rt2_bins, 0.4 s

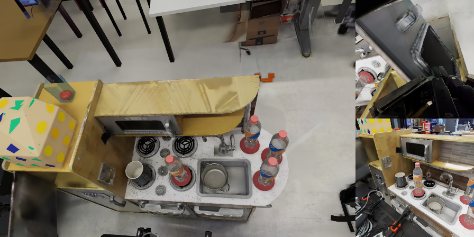R 366 543 400, 17 -26 -95, 28 94 -21, 1. Camera 308 -202 1141, 47 22 -85, 11 -97 -19

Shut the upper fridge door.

0 163 84 128 87 99 134 254
